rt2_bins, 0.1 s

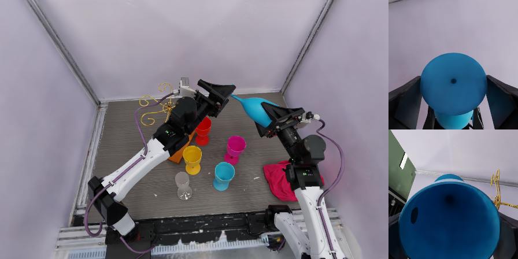R 295 -220 439, 92 34 19, 18 7 -98, 82. L 356 -110 464, 76 -65 4, -15 -12 98, 75. Camera -96 26 979, 53 -3 -85, -7 -100 -1

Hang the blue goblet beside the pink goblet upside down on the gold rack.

0 128 128 128 128 128 128 82 128 128 128 128 128 128 96
